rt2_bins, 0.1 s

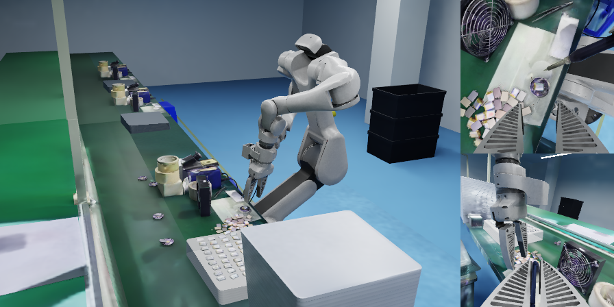R 266 49 151, 69 68 -23, 72 -67 18, 13. L 319 169 79, 10 -22 -97, -92 -40 -1, 59. Camera 973 1684 865, -32 -88 -34, -94 35 0

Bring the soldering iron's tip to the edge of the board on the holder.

0 131 111 140 128 127 114 255 128 128 128 128 128 128 128
